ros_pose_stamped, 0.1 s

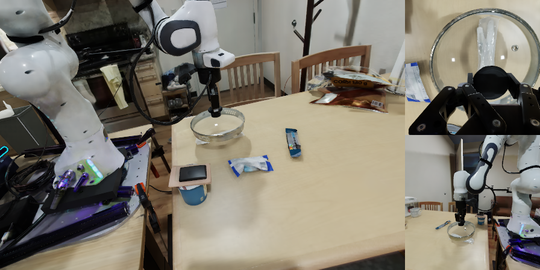R 420 83 133, 0 1 -100, 10 99 1, 55. Camera 316 -581 475, 5 84 -54, 97 -17 -17
pose: {position: {x: 0.4198, y: 0.0833, z: 0.1332}, orientation: {x: 0.051, y: 0.999, z: 0.003, w: 0.001}}
gripper: {position: 0.0549}

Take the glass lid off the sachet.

pose: {position: {x: 0.4228, y: 0.0843, z: 0.1320}, orientation: {x: 0.051, y: 0.999, z: 0.003, w: 0.001}}
gripper: {position: 0.0150}
